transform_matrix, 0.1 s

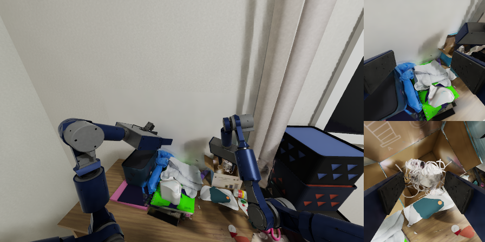R 608 -243 139, 28 -24 -93, -65 -76 0, 60. L 564 84 333, 68 -53 -50, -61 -79 -1, 85. Base. Camera 106 0 621, 91 0 -41, 0 -100 1
right matrix: 0.705 -0.653 0.278 0.608 -0.605 -0.758 -0.244 -0.243 0.370 0.003 -0.929 0.139; gripper: 0.060
left matrix: 0.392 -0.614 0.685 0.564 -0.312 -0.789 -0.529 0.084 0.865 -0.006 -0.501 0.333; gripper: 0.085
base: 0.000 0.000 0.000

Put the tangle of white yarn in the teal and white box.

right matrix: 0.705 -0.652 0.279 0.615 -0.605 -0.758 -0.243 -0.245 0.370 0.003 -0.929 0.132; gripper: 0.049
left matrix: 0.393 -0.613 0.686 0.564 -0.312 -0.790 -0.527 0.084 0.865 -0.007 -0.501 0.333; gripper: 0.086
